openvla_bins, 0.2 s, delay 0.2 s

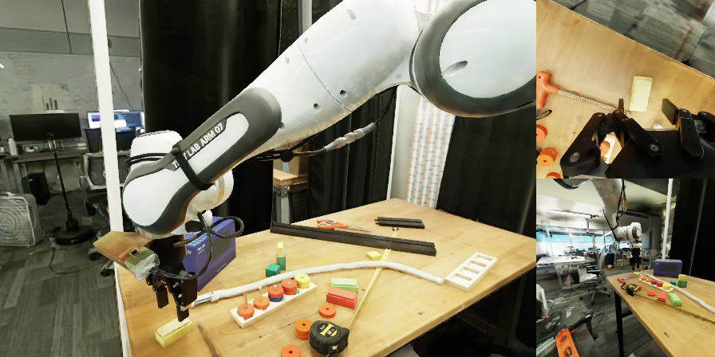R -187 257 600, 2 97 23, -79 -13 60, 58. Camera 448, -3 -97 -24

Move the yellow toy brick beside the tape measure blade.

128 128 128 128 128 129 179
